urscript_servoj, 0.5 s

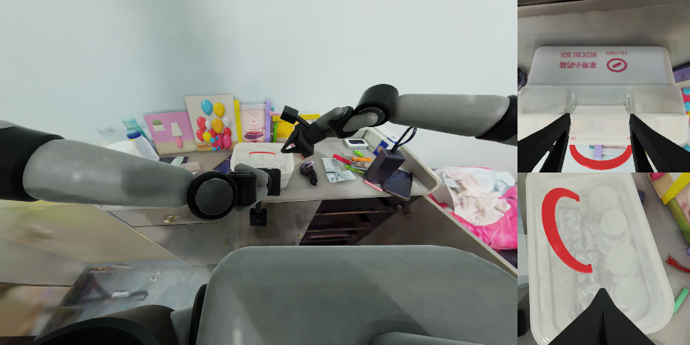R joints -66 62 -62 -125 55 34 -27, 456 -18 139, 21 67 -71, 96 -26 4, 0. L joints -99 63 -115 -147 -76 13 -59, 359 62 108, 73 -4 -69, 6 100 1, 52. Torso joints 687. Base. Camera 67 61 439, 69 2 -72, 0 -100 -2
servoj([-1.1437, 1.0802, -1.0738, -2.1841, 0.9648, 0.5972, -0.4656]) # right
rq_move(255) # right
servoj([-1.7294, 1.1025, -2.0118, -2.5595, -1.3181, 0.2206, -1.0252]) # left
rq_move(109) # left
set_torso([0.687])
set_base([0.000, 0.000, 0.0000])

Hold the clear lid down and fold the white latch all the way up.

servoj([-1.1294, 1.0837, -1.0963, -2.1693, 0.9637, 0.6237, -0.4770]) # right
servoj([-1.7359, 1.1064, -2.0062, -2.5583, -1.3191, 0.2367, -1.0246]) # left
rq_move(58) # left
set_base([0.000, 0.000, 0.0005])
